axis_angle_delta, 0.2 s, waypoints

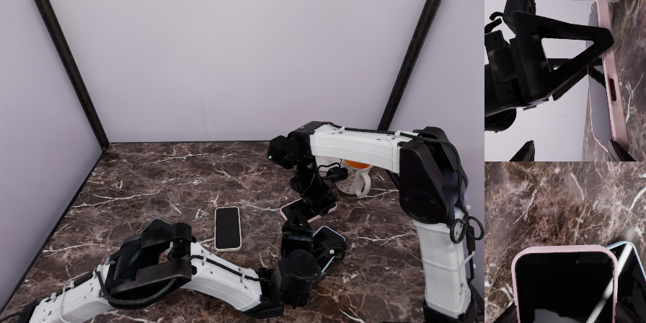R 320 -208 95, 12 -34 -93, -91 -41 3, 75. L 239 -139 116, 98 -17 -1, -2 -6 -100, 60. Camera -174 -5 666, 77 0 -64, -1 -100 -1

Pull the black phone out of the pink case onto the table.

right position: -0.1 0.2 0.4; rotation: 0.90 0.37 0.22 1.1; gripper: 5.5
left position: 0.4 0.3 -0.7; rotation: 0.98 -0.22 -0.01 1.7; gripper: 6.1
